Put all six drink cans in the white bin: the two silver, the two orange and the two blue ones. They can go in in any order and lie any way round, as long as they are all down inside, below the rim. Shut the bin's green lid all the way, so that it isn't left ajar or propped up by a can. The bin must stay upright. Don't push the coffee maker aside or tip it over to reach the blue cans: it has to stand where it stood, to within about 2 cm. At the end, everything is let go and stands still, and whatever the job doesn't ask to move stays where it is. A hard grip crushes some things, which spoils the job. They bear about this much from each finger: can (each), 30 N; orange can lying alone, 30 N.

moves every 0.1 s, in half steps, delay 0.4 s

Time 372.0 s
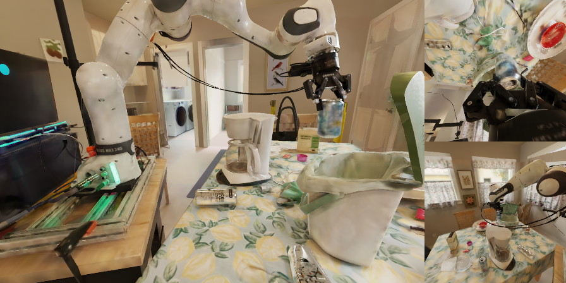C515 R596517388509596472600492503064e471433409

R493496441496476495500
R495498444495476497500
R495500450495480497500
R497504459497484497500
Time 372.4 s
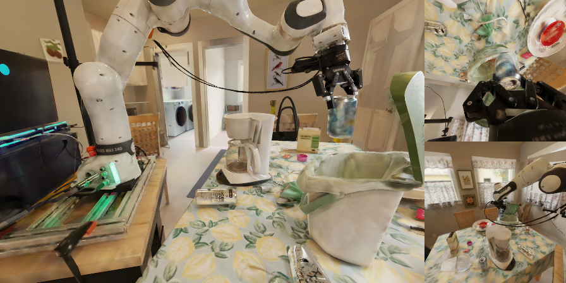C515 R597514376513595473599490514064e470431405

R498508470497486497500
R498510478497488497500
R500512484499490496500
R501514489500490497500
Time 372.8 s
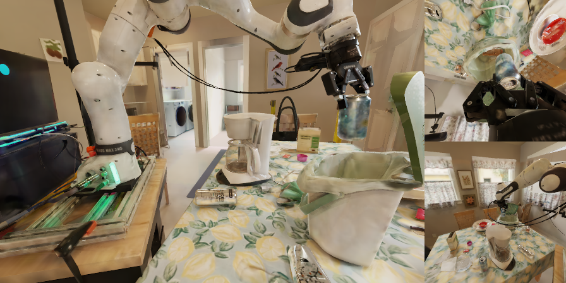C515 R598514367516595472597490523064e469430402

R502514490500492497500
R504516492500492497500
R506516492500492497500
R506514495500492497500
